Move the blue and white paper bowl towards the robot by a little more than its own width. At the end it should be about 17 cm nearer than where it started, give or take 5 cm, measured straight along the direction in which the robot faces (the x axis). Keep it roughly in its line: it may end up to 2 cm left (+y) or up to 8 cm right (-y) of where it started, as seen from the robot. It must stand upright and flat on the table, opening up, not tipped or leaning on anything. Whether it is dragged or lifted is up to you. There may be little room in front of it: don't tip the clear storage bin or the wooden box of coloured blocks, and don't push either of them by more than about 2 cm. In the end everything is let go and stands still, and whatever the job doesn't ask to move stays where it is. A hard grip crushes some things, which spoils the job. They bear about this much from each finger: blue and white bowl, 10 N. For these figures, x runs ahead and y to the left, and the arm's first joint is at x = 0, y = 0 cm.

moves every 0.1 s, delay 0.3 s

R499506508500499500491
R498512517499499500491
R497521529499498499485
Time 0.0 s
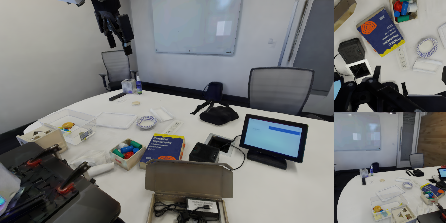C527 R459515384507595529431483571086e359438294

R497527538499498499491
R497530543499498499494
R497531544499498499491
R498531544500499499491
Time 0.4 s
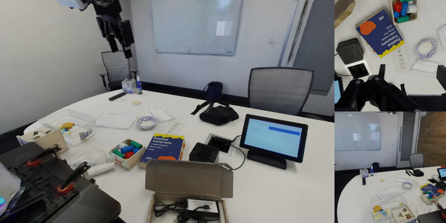C527 R458519389507596527429485569070e362437297

R498531544500499499494
R499523534
R500523534500499500491
R500522536500499500491
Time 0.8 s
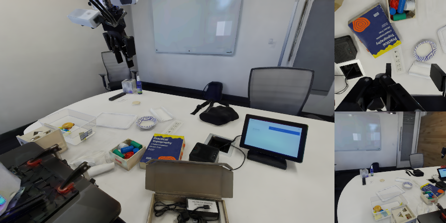C527 R457529401507596526427487567061e368434305

R501524541500499500494
R501519536
R502521538500499499491
R502523539500499499491
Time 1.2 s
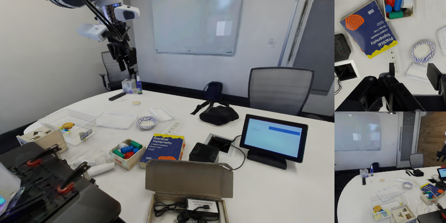C527 R456537410507597525425488565052e373433313

R502525543500499499493
R502521536
R502522538500500500491
R503524539500499499491
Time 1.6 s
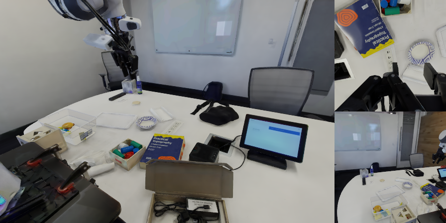C527 R455544419507597523424490564043e378433322

R502526543500499499495
R502522537
R502524538500500500491
R503525539500499500491
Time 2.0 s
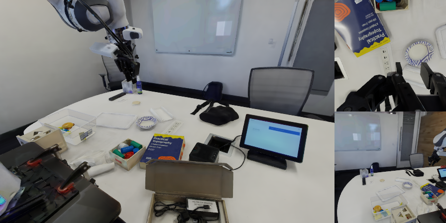C527 R454552428507597522422492562033e383434333

R502528542500499499493
R502523536
R502525537500499499491
R502526539500499499491
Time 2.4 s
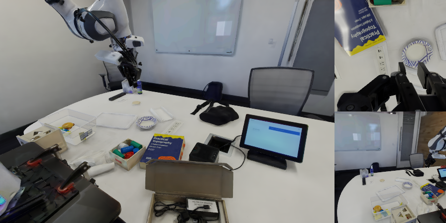C527 R453559437507598520421493560025e386437343

R502529542500499499494
R502524536
R503526537501500500491
R503528538501500500491
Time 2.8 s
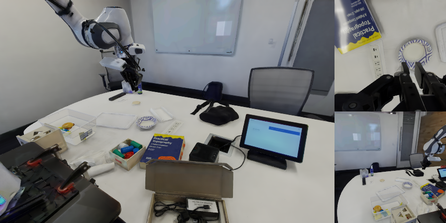C527 R453568445507598519419495558016e390441353

R503530541501499499494
R503525535
R502527536501499499493
R502529537500499499493
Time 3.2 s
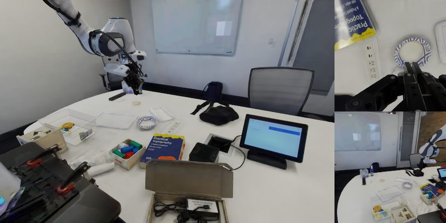C527 R452576454507598518418496557007e393447362

R503532540500499499494
R503526534
R504529535
R504531535500499499500
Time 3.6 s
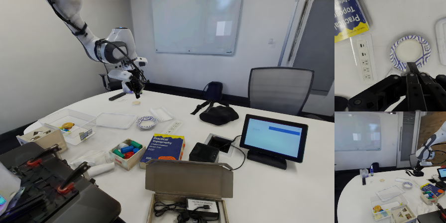C527 R452585462507598517416497555000e395454370

R504534538
R504528532
R504531531500499498500
R505533532500498498500
